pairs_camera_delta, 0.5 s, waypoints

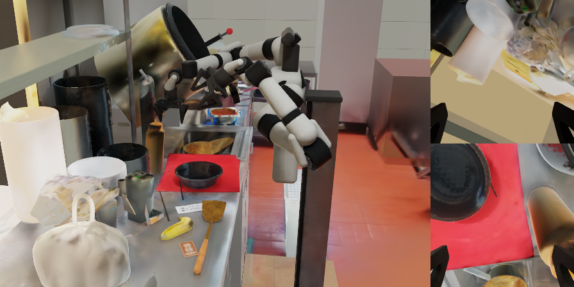R -181 -96 1972, 0 93 36, -97 -10 24, 88. L -58 -147 1531, -77 54 34, 22 72 -65, 89. Camera 978, 0 -94 -34

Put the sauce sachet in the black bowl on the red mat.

R: position x=-79 y=-77 z=+64 rotation rx=-1.0 ry=+32.6 rz=+12.4 grip=+2
